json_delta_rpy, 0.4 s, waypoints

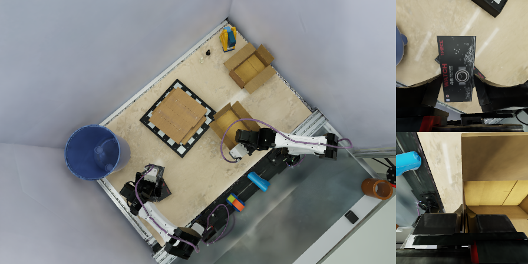R 169 -168 144, 1 17 -98, 100 -2 1, 2. L 334 343 83, 27 -41 -87, -82 -58 2, 80. Camera 276 84 1353, 8 -7 -99, -66 -75 0

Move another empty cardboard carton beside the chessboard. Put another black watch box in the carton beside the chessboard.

{"right": {"position": {"x": -67.2, "y": 116.4, "z": -59.2}, "rotation": {"roll": 2.3, "pitch": -0.8, "yaw": -1.3}, "grip": 0.00}, "left": {"position": {"x": 0.2, "y": 0.1, "z": 0.0}, "grip": 0.81}}
